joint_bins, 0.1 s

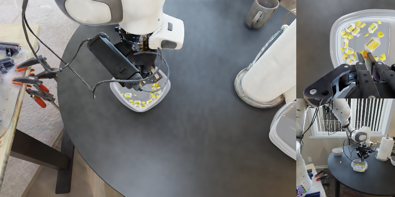R joints -8 20 1 -122 0 142 -41, 568 -70 117, 0 0 -100, -58 81 0, 11. Camera 560 -374 587, 4 46 -89, 100 -7 1

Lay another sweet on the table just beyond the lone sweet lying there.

128 128 128 128 128 128 128 0
